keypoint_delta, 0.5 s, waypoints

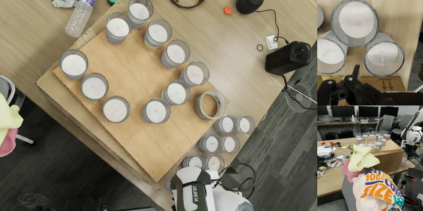R 347 1003 -154, -12 99 8, -62 -2 -78, 80. Camera 1114, 25 96 12, 97 -26 0

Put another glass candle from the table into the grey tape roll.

R506523504500498505500501505
